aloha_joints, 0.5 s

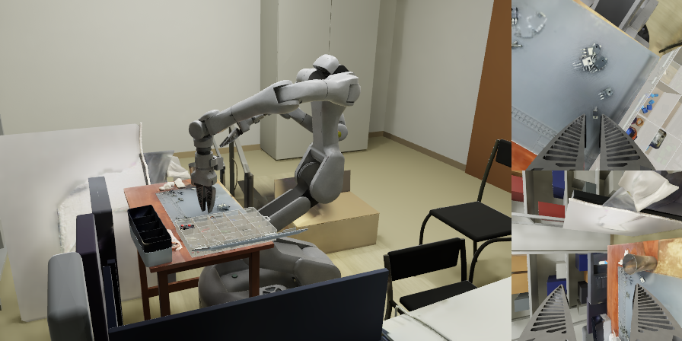R joints -128 17 10 -168 96 -20 -56, 431 -244 241, 93 1 -38, -38 -3 -93, 119. L joints -14 22 125 -63 -14 -19 -64, 575 124 40, -1 -1 -100, -57 82 0, 23. Camera 949 1755 809, -32 -88 -34, -94 34 0
[-0.237, 0.378, 2.182, -1.108, -0.249, -0.332, -1.112, 0.20, -2.228, 0.292, 0.179, -2.926, 1.672, -0.349, -0.975, 0.99]

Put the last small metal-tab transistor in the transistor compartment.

[-0.230, 0.377, 2.198, -1.133, -0.223, -0.314, -1.086, 0.21, -2.228, 0.292, 0.179, -2.926, 1.672, -0.349, -0.975, 0.99]
